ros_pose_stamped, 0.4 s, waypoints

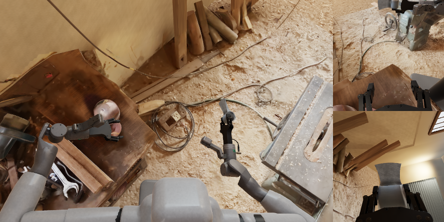R 469 -235 127, 100 4 -2, 3 -22 97, 47. L 363 268 209, 25 -83 -49, -95 -31 3, 71. Camera 69 53 1215, 36 1 -93, 4 -100 1
right_pose: {position: {x: 0.4689, y: -0.2348, z: 0.1271}, orientation: {x: 0.552, y: 0.455, z: 0.555, w: 0.425}}
right_gripper: {position: 0.0471}
left_pose: {position: {x: 0.3628, y: 0.2680, z: 0.2091}, orientation: {x: 0.703, y: -0.500, z: 0.400, w: 0.309}}
left_gripper: {position: 0.0709}

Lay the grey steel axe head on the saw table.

right_pose: {position: {x: 0.4425, y: -0.3626, z: 0.1217}, orientation: {x: 0.719, y: 0.122, z: 0.599, w: 0.330}}
right_gripper: {position: 0.0020}
left_pose: {position: {x: 0.3633, y: 0.2675, z: 0.2101}, orientation: {x: 0.702, y: -0.500, z: 0.402, w: 0.309}}
left_gripper: {position: 0.0716}
